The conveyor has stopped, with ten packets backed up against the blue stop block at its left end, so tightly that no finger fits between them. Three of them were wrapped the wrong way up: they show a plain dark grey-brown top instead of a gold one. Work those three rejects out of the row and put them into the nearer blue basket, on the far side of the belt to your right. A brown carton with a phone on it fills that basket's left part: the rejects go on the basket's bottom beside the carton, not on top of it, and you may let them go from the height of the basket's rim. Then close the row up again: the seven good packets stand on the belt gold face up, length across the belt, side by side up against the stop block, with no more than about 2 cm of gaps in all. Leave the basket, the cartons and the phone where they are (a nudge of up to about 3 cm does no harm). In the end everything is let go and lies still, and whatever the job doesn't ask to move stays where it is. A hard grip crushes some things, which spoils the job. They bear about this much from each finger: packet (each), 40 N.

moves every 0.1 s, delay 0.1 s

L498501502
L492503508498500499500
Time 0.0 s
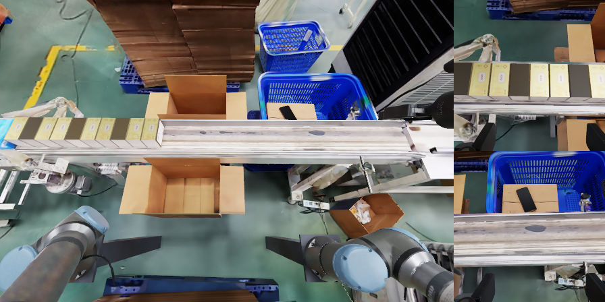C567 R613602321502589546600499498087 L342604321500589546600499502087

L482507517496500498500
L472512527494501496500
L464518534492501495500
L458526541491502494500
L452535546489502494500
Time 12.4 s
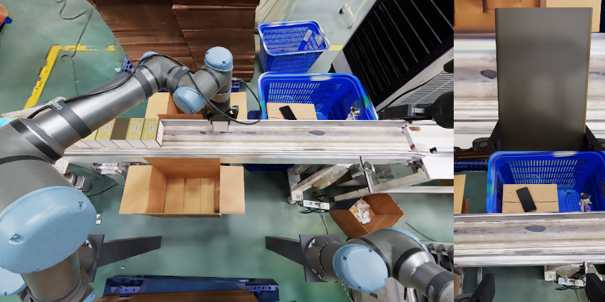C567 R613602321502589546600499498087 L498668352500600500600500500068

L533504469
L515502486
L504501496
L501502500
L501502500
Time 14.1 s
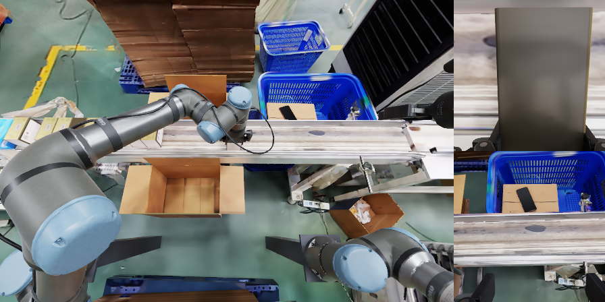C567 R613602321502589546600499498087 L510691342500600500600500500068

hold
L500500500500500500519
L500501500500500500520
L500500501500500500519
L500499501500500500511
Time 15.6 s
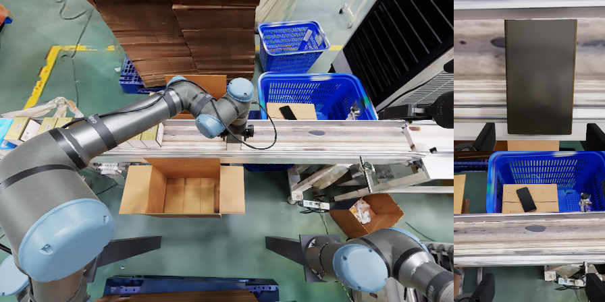C567 R613602321502589546600499498087 L510682342500600500600500500087

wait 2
L495499505
L481499517499500499500
L458498534498500499500
L433498550497500498500
L411497561496500497500
L391496565496500496500
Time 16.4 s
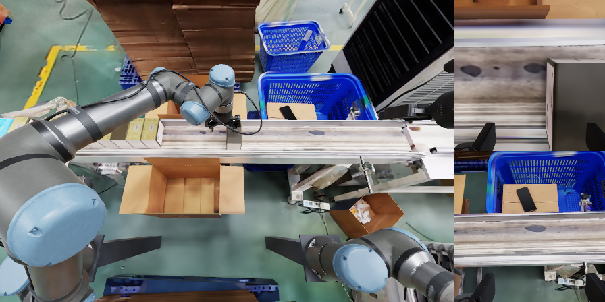C567 R613602321502589546600499498087 L493681355501600498600499500087

L374496564496500495500
L360496558497500494500
L351496548497500493500
L402497527499500495500
L401498518499499495500
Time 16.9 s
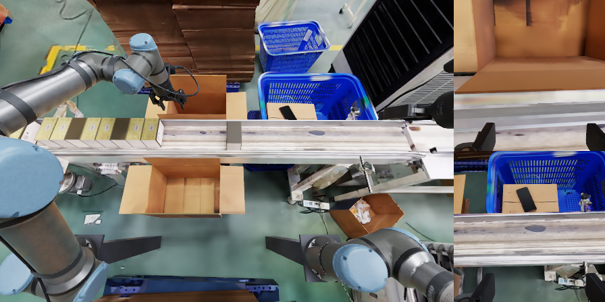C567 R613602321502589546600499498087 L435679380510599492599490500087

L390499510500499494500
L400499509500499495500
L406498500501500494500
L403499493502500494500
L371498484503499492500
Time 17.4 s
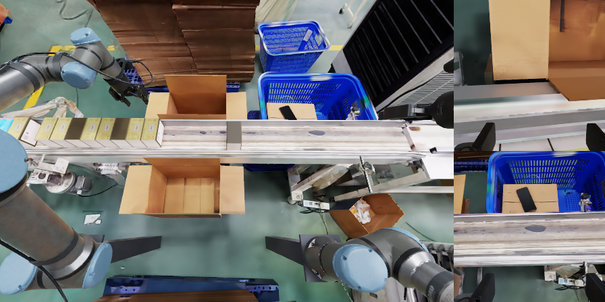C567 R613602321502589546600499498087 L393678384518598493598482501087

L388499478504499493500
L405499475504499494500
L425500475504499495500
L446500479503500496500
L468501486502500498500
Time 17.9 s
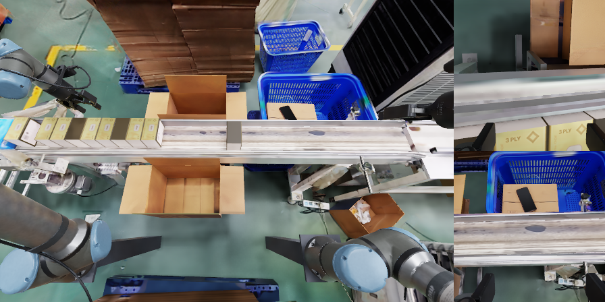C567 R613602321502589546600499498087 L345677373529596499596471501087

L486501494
L497501498
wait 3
R496502505
R484508517498500501500
R466518535496499502500
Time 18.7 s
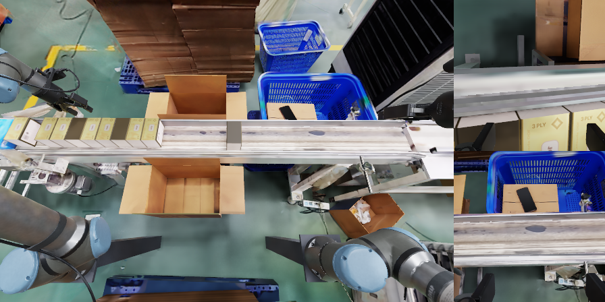C567 R612602322501589546600499498087 L342677371529596500596471501087

R445530551493499503500
R425542561492498503500
R408555564490499503500
R394568560490499502500
R384580551489499502500
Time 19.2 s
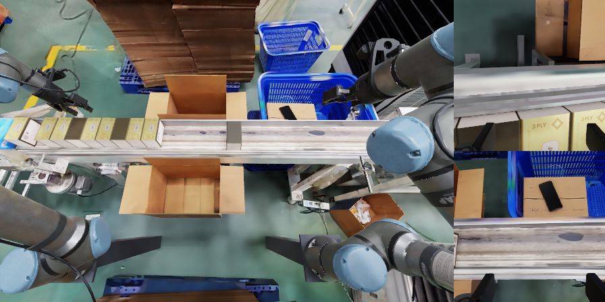C567 R582620345497594535600503500087 L342677372529596500596471501087

R379590537489499500500
R422560519493499500500
R425562510493500499500
R424568503494500499500
R402593497491500498500
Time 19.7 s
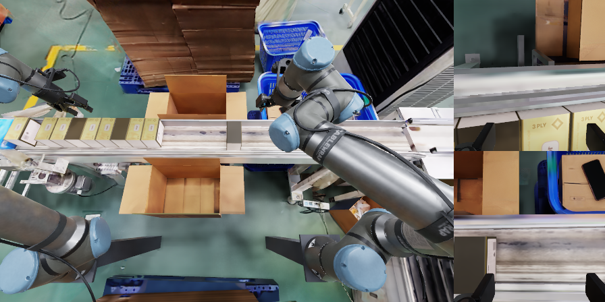C567 R540652358497597523600503500087 L342677372529596500596471501087

R420582490493499497500
R440564488495500498500
R463541490497500498500
R484518495
R496505499
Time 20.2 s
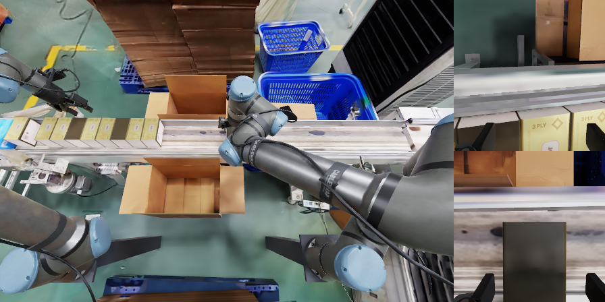C567 R510682354500599514600500500087 L342677372529596500596471501087

hold
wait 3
R500506500
R499512499
R499517499 L500504503
R500517499 L500509507
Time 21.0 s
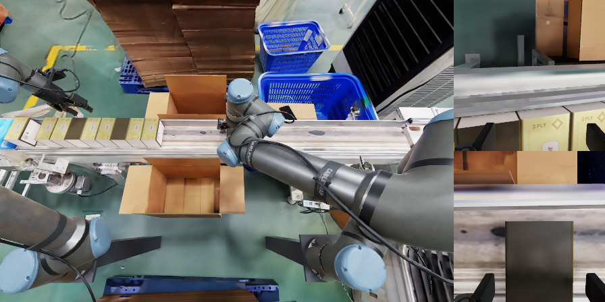C567 R510684354500599514600500500087 L342677372529596500596471501087

R500517499 L501512510
R500517499 L501513509
R500513499 L501514505
R500508499 L501515502
R500504499500500500460 L502512495
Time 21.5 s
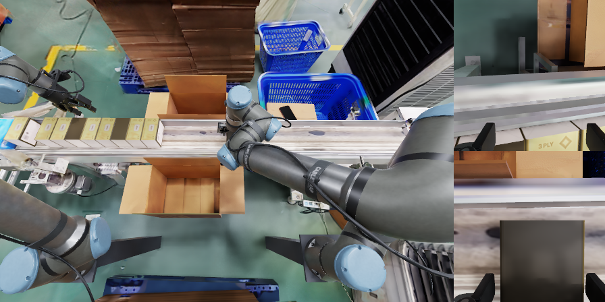C567 R510691354500599514600500500087 L342683375529596500596471501087

R501504499500500500460 L502509490
R501503499500500500460 L501504485
R501502499500500500475 L499500485
R500501499500500500478 L500499489
R500500499500500500478 L500499490
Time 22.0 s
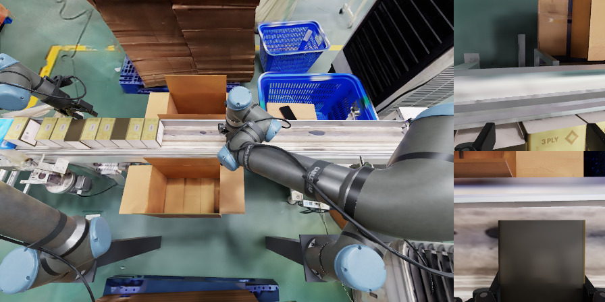C567 R510691354500599514600500500068 L342686370529596500596471501087

R500498500500500500478 L500499490
R500498500 L500499489
R500492500 L500495492
R500486500 L500490494
R499481500 L500485495
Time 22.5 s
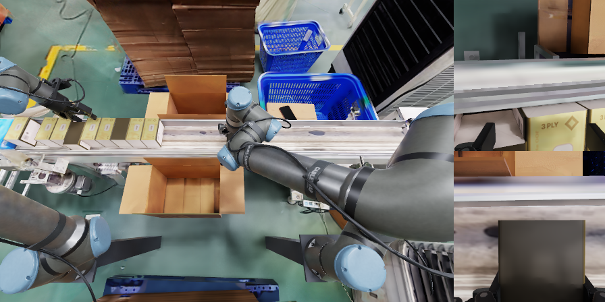C567 R510691353500599513600500500068 L342685367529596500596471500087

R499480501 L500484496
R499480501 L500484495
R499480501 L499485493
R499486501 L499490494
R498492502 L500496496
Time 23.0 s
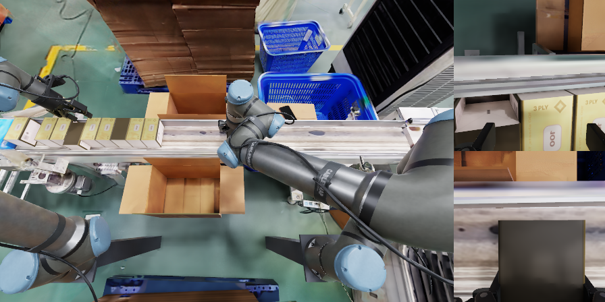C567 R510683353500599513600500500067 L342678365529596500596471500087

R499497502
R499497501
R499498501
R499498501
R499498501
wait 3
R502484504
R506454510
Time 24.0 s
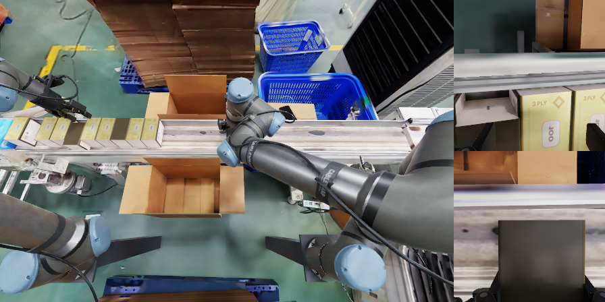C567 R510682354500599514600500500067 L342678364529596500596471501087

R509441512
R507460507
R503489501
hold
hold
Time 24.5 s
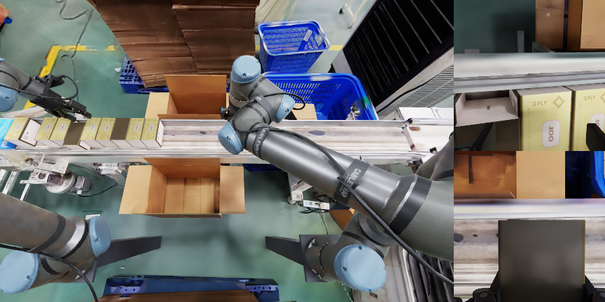C567 R512667357500599514600500500067 L342678364529596500596471501087

hold
R502502506
R509504523
R521508548
R538513574499500499490
R557520595
R580528610
R606537617499500500490
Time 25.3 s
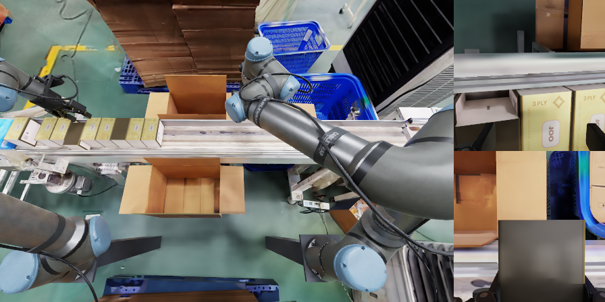C567 R531673390500599513600500500067 L342678364529596500596471501087

R576527576
R593533573
R619542574
R611538568
R622543554
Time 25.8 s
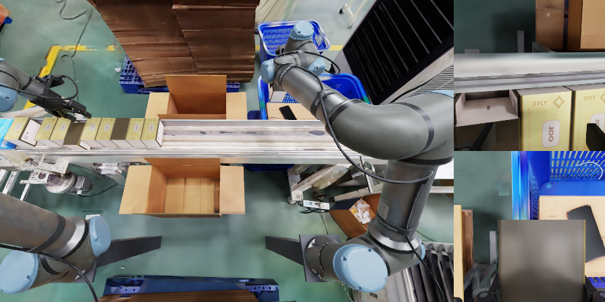C567 R574687425500599513600500500067 L342678364529596500596471501087

R642550545
R631545539
R631548521
R640551509
R628546507
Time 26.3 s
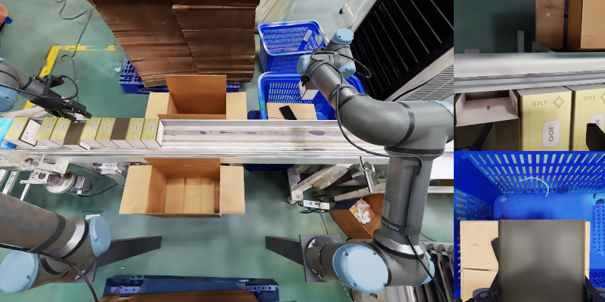C567 R628706442500599513600500500067 L342678364529596500596471501087

R615544492
R611543484
R601538485
R579533481501500501490
R562526481
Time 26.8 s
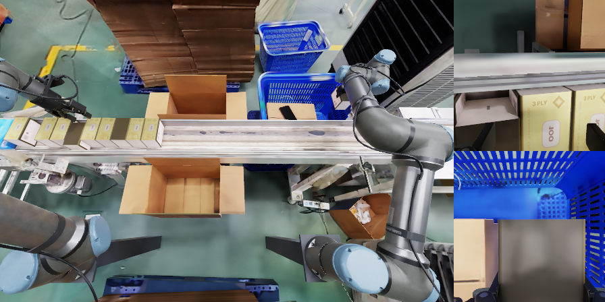C567 R680724439500599513600500500067 L342678364529596500596471501087

R564526481
R529513490
R506505497
R501502499
R500502499
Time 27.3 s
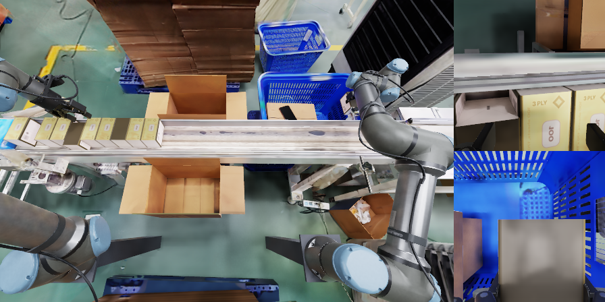C567 R697731434499599514600501500067 L342678364529596500596471501087

hold
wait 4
L496502493500500502500
L486506474501500509500
L474510450501501516500
L468512434501500521500
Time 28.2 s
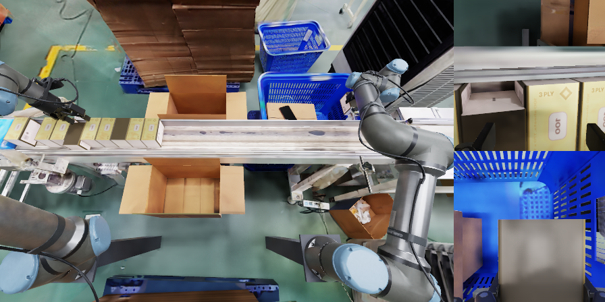C567 R697731434499599514600501500067 L339679359523597500597477500087

L470511435500500521500
L479508453500499516500
L490503477500500508500
L497501495
hold
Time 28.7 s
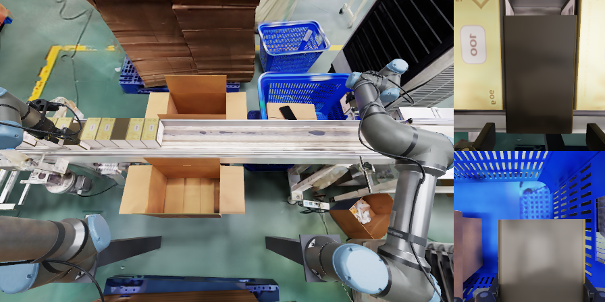C567 R697731434499599514600501500067 L330683337500600500600500500087

hold
hold
R500500500500500500521 L500506500
R500499500500500500521 L499511500
R500499500500500500521 L500515500
R500498500500500500512 L500515500
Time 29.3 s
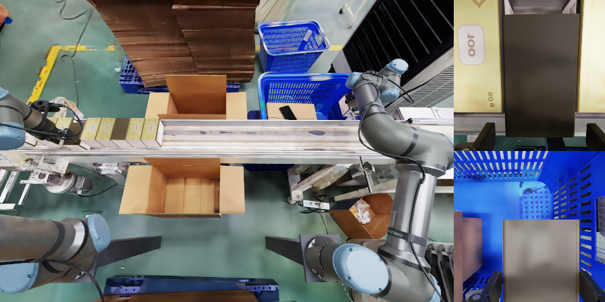C567 R697731434499599514600501500082 L330685338500600500600500500087

R500497500 L500515500
R500495500 L500515499
R500492499 L500511500
R501488498 L501508499
R501486497 L500504500499499500460
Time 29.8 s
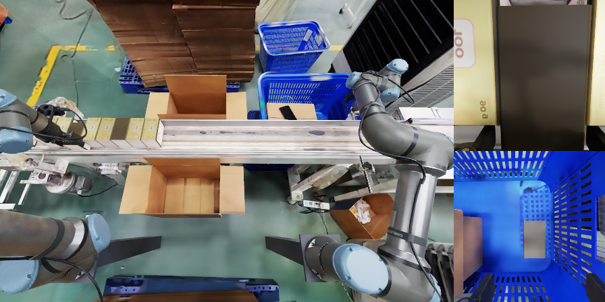C567 R697731433499599513600501500088 L330691338500600500600500500087

R501485497 L501503500499499500460
R500485498 L500501500500500500460
R500485498 L501501500500501500477
R500486498 L500499500500500500477
R500486497 L500497500500500500477
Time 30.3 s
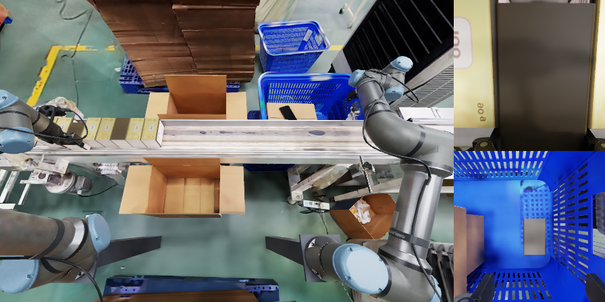C567 R697726431499599513600501500088 L330692338500600500600500501068

R501486497 L500492500
R501486497 L500487500
R501486497 L500484500
R500486497 L500484501
R500485497 L499484501
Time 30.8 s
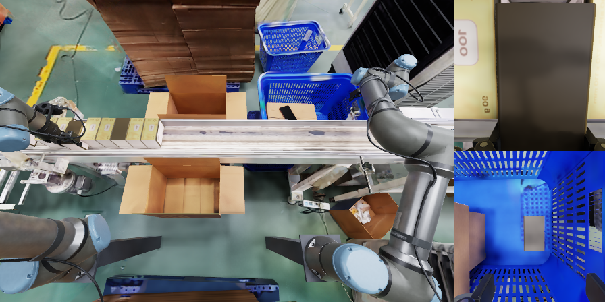C567 R697722430499599513600501500088 L330688337500600500600500501068

R500486497 L499484501
R501486497 L500484500
R501486497 L500484500
R501485497 L500484500
R500486496 L499483501
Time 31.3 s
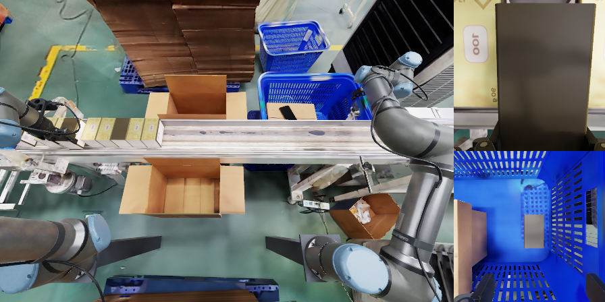C567 R697717428499599513600501500088 L330681337500600500600500501068

R500486496 L500484501
R500486497 L500484501
R500486497 L500484500
R500486497 L500483501
R500486496 L500484501
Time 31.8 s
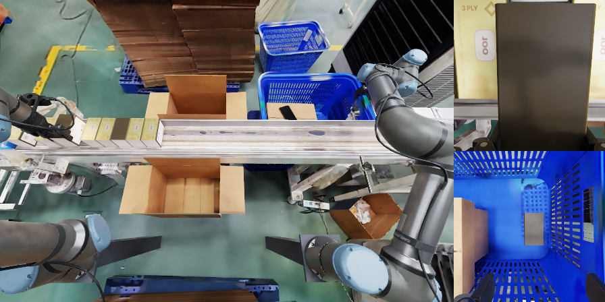C567 R697713426499599513600501500088 L330674337500600500600500501068

R501486497 L500484501
R500490498 L500489500
R500493500 L500494500
R500496501
R500496501
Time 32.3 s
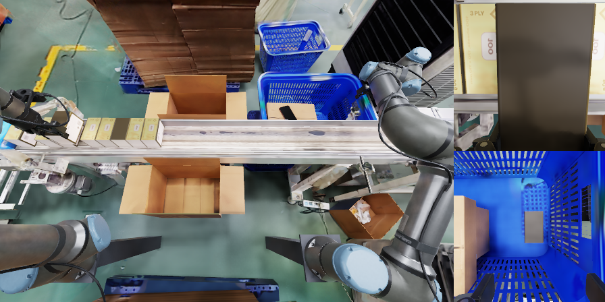C567 R697710425499599513600501500088 L330670337500600500600500501068

R500496501
R500496501
R500498500
hold
hold
hold
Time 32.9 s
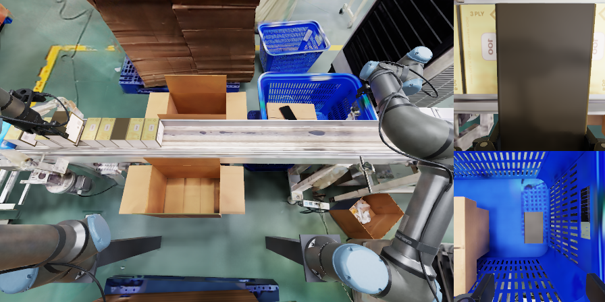C567 R697709425499599514600501500088 L330669338500600500600500501068

hold
L503500504
L513498514
L529495529
L548492542
L568491552
L588491558
L609492559
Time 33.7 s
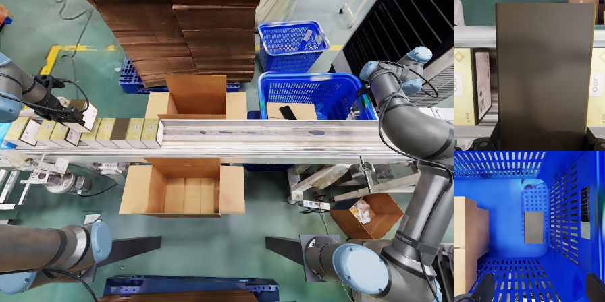C567 R697709425499599514600501500088 L348666354500600501600500501068

L630494554
L649496543
L601499523
L608501512
L626503500
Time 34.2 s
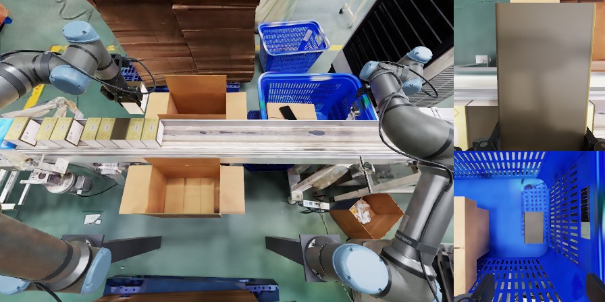C567 R697709425499599514600501500088 L401664373500600500600500501068

L615503500
L614506486
L623507473
L612506474
L601508464
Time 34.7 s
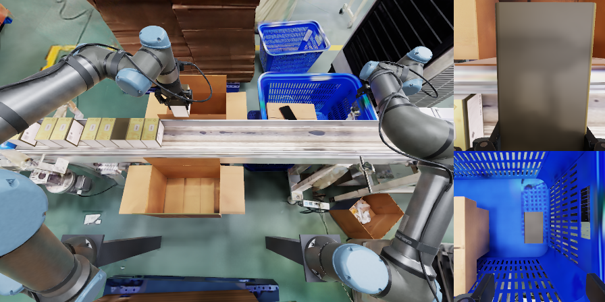C567 R697709425499599514600501500088 L462665367500600500600500500068

L600509455
L591508459
L575509458
L566508457
L577509448
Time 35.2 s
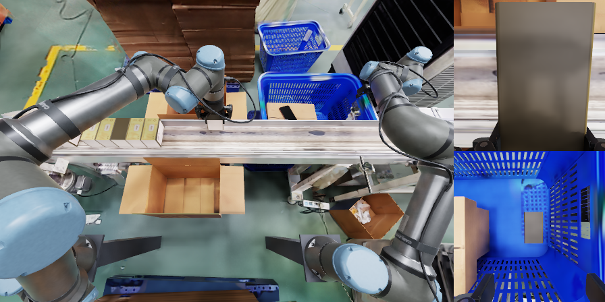C567 R697709425499599514600501500088 L499668349500600500600500501068

L545507466
L520504484
L505503496
hold
L501502499
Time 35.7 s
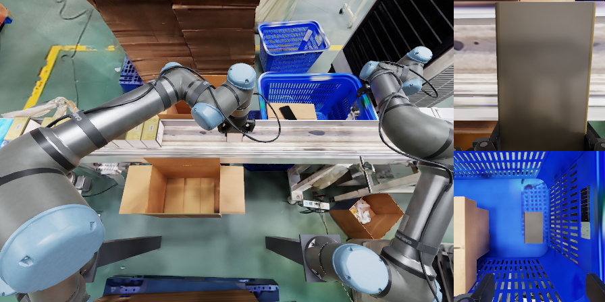C567 R697709425499599514600501500088 L510669341500600500600500501068

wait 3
L501523500
L501563501
L499580500
L498554499
L499517499
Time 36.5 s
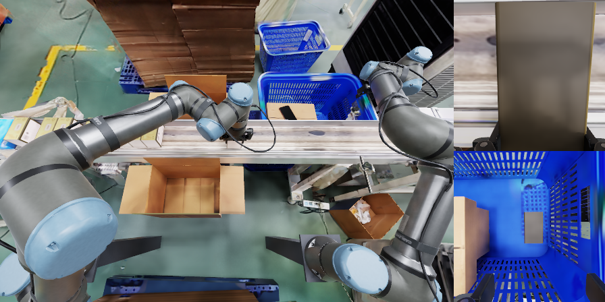C567 R697709425499599514600501500088 L510689341500600500600500501068

hold
hold
hold
L499501500500500500520
L499502500500500500520
L500501500500500500520
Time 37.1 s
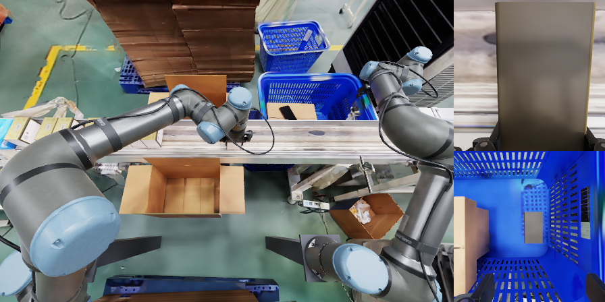C567 R697709425499599514600501500088 L510691341500600500600500501072

L500499500500500500511
L500493500
L500487500
L500482501
L500480501
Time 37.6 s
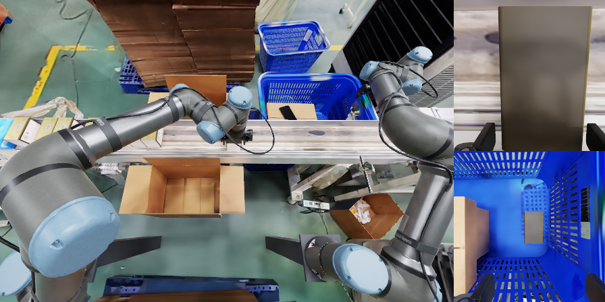C567 R697709425499599514600501500088 L510689341499600500600501501087

L500480501
L500480501
L501486501
L500492501
L500497501
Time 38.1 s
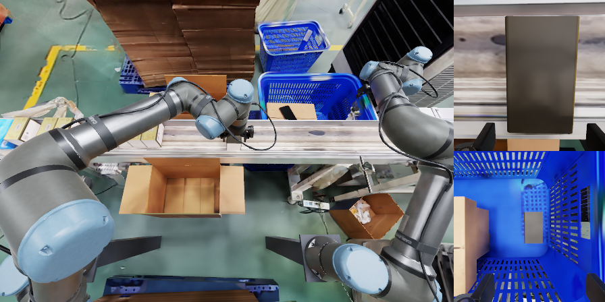C567 R697709425499599514600501500088 L510683341499600500600501501087

L500497500
L500497500
L500497500
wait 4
L492499506
L471498522498500498500
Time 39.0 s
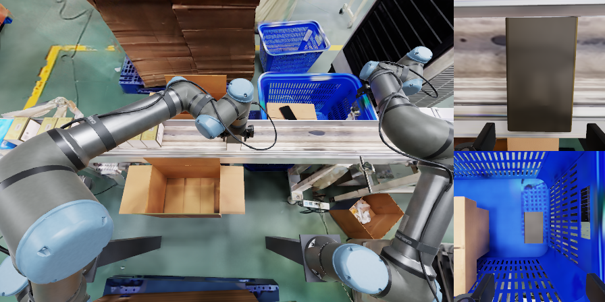C567 R697709425499599514600501500088 L510682341500600500600500501087

L438496543497500496500
L405495560496500494500
L379493565496500492500
L360493562497500491500
L406495537498500493500
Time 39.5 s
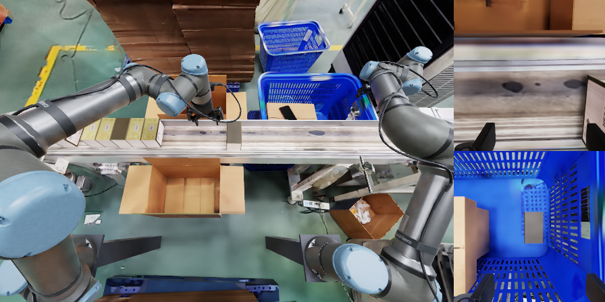C567 R697709425499599514600501500088 L467680365509599494600491501087

L401496528500500493500
L391497521500500491500
L401497518501499493500
L410497508502499493500
L412498500503499493500
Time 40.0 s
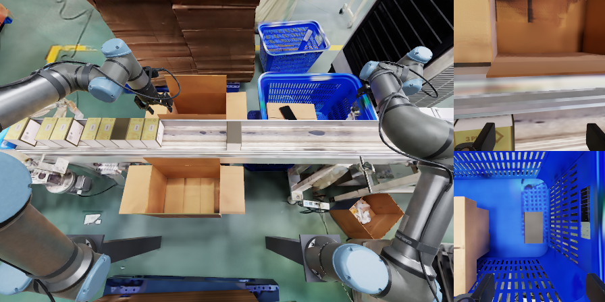C567 R697709425499599514600501500088 L428678373519598495598481501087

L389498497504499491500
L419499493504500493500
L450500494503500496500
L479500497
L495500499
